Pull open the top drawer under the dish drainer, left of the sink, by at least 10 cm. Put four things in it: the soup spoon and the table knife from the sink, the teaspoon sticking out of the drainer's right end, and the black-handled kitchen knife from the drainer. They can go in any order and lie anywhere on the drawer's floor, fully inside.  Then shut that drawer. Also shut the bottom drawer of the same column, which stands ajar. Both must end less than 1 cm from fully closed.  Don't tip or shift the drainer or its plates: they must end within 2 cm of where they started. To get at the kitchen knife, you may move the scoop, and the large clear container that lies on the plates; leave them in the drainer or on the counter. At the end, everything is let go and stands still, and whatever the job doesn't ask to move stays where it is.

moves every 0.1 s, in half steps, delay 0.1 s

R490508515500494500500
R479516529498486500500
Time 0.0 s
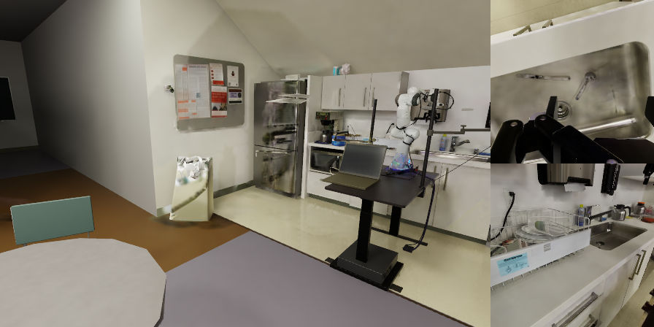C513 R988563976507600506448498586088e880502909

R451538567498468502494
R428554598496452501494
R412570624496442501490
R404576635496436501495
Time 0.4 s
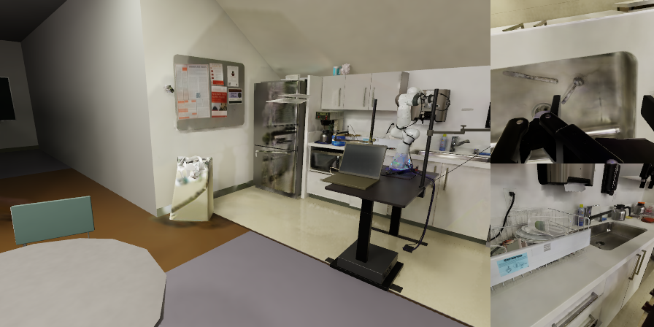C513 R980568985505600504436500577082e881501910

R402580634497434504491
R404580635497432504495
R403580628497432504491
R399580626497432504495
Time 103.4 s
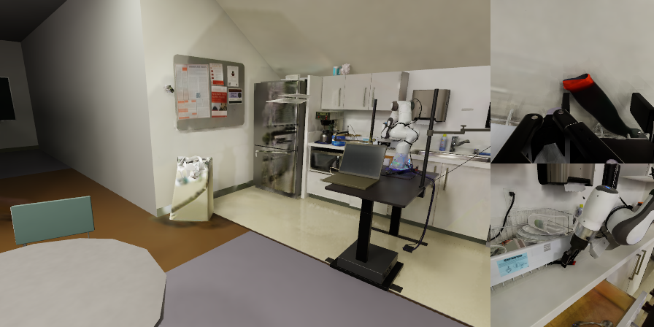C513 R922649999516593533411499546064e904517970

R495506505489490504494
R497506506489490504493
R497504506491488503500
R497502506491488503500
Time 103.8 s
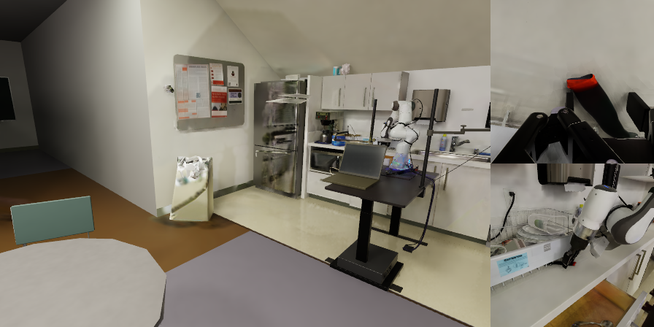C513 R921650999514594531409499542057e905517969

R497502506491488503500
R497502506489490504500
R497500506489490504500
R499498506491488505494
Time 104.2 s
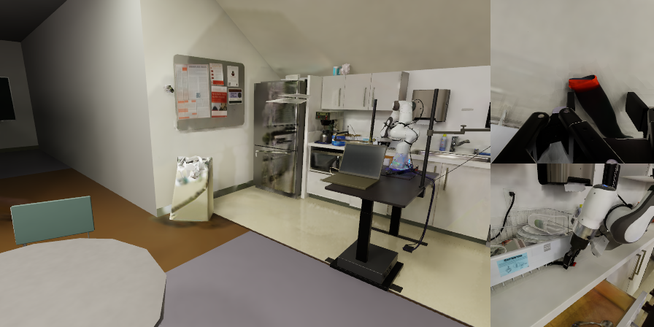C513 R920650999512595529408500538056e906517969

R499498508491488505494
R499498506491490503495
R499498508493492503500
R499498508493494503500
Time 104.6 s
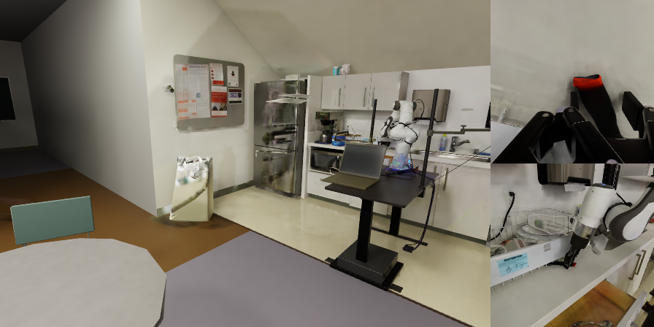C513 R920650999510596528406500534049e908517968

R499498508495496503500
R501498508495496503500
R501498508495496503500
R500500510
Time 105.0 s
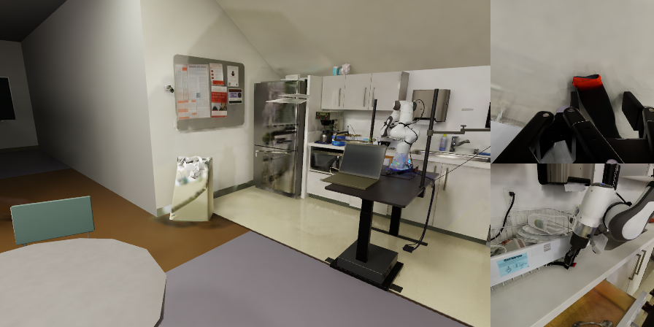C513 R920649999509596527406500533049e908517968

R501502508
R499504506
R499508504
R499508504
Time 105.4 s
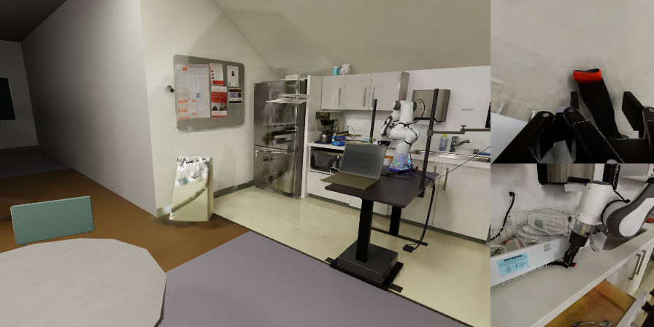C513 R920648999508596526405500532049e908517968

R500506502
hold
hold
hold
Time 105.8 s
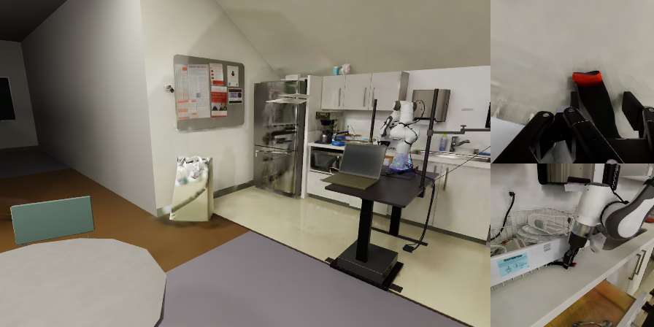C513 R920650999508596525405499532049e909518969

hold
R500498500500500500460
R500498500500500500460
R500498500500500500460
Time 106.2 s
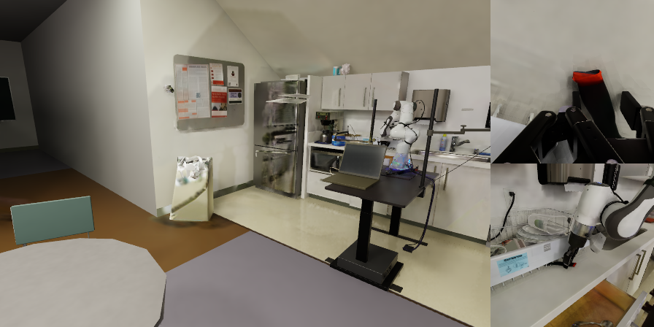C513 R920649999508596525405499532041e909518969

R500500500500500500464
R501500496500502500473
R501500496500502500474
R501500496500502500474
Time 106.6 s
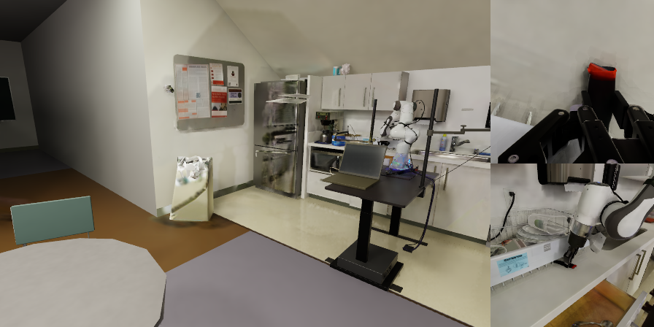C513 R920649999508596526405499532027e909518969

R501500496
R501500496
R501500496
R501500496
R501500496
R501500496
R501500496
R501500496
R500500498
hold
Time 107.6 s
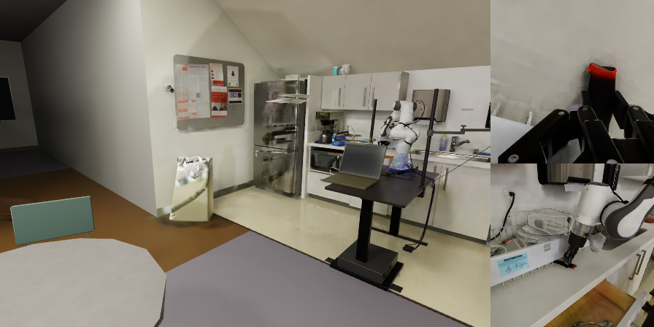C513 R920649999508596526405499532027e909518969

hold
hold
hold
R493500481500496500490
R486500463500492500490
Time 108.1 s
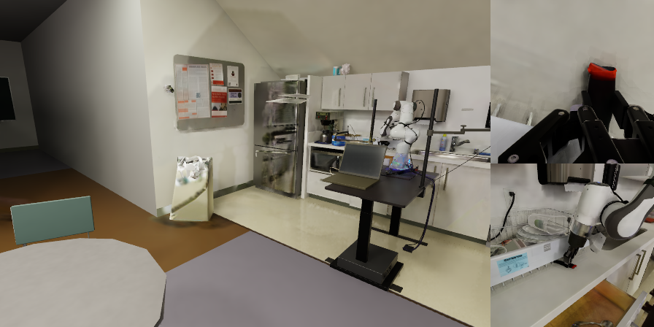C513 R920649999508596526406499533027e909518968

R471498439500484500490
R460498419500478500490
R454496406500474500490
R450496397500472500490
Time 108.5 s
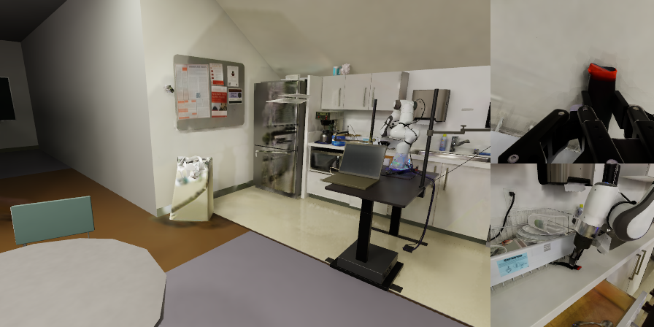C513 R917649999507596525404499529027e907515965

R450494395502472500490
R450492397502472500490
R449490399502470498490
R451486401502470498490
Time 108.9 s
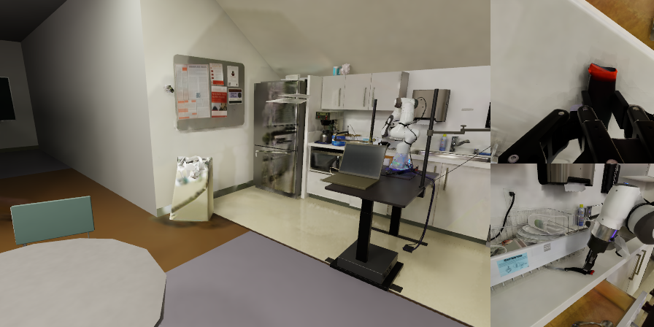C513 R910649999504597526402499518027e904510957

R448480407498456498490
R447472413497442495490
R446464421495430493490
R447458423495424491490
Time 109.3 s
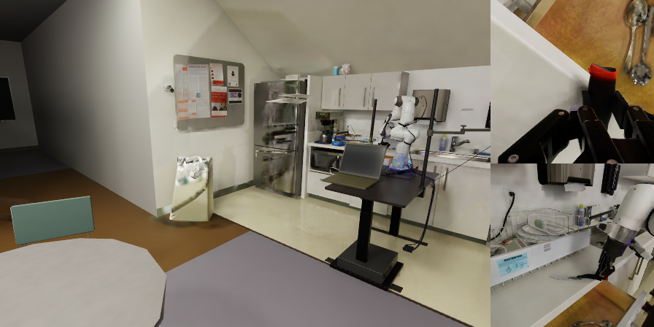C513 R902649999497597524400497501027e898505948

R447460423493418491490e388478413
R445462426493414491490e396482413
R456504446497432491490
R467548468501454494490
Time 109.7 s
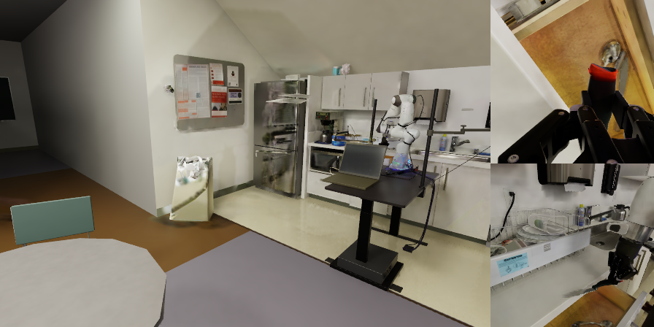C513 R895646999491598517406497467027e888502940

R478594486501474496490
R483624503502482500490
R483628520503498505490e613560654
R480628527505510509490
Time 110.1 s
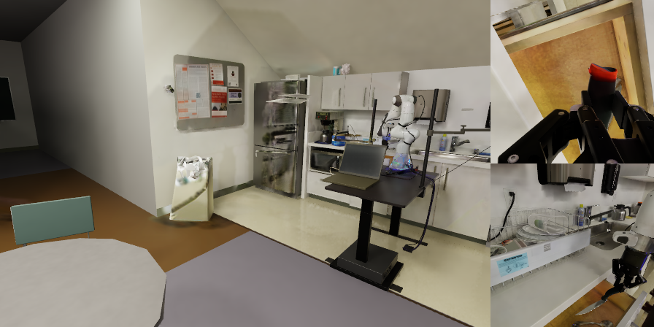C513 R894656999495599515411502455027e892504945

R481610531503524509490
R486588540503534505490
R492568549504538503490
R498560552504542501490
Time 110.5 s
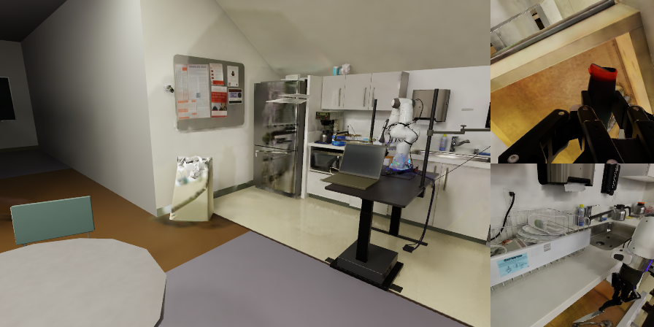C513 R894671999494599515405499468027e899512962

R500558551504544501490
R502560549504546501490
R501558545504542501490
R501556543504538499490
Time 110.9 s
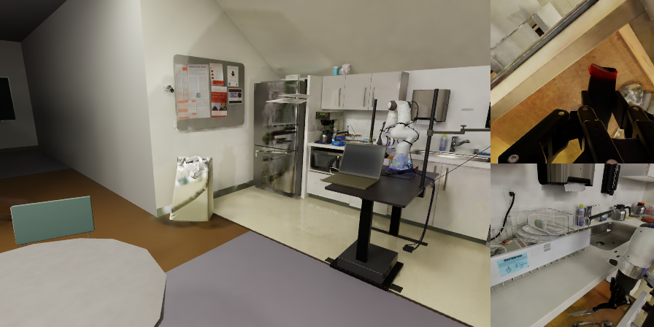C513 R895679999498599515400499491027e895517971

R500550538504532499490
R498544538504526499490
R494536536504516499490
R495530534504508499490
